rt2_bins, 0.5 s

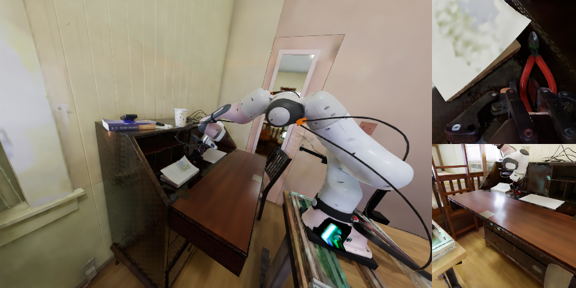R 743 -84 15, 30 40 -87, 78 -63 -1, 24. Camera 348 584 438, 32 -89 -32, -91 -39 16

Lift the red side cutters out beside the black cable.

0 128 128 128 128 128 128 255
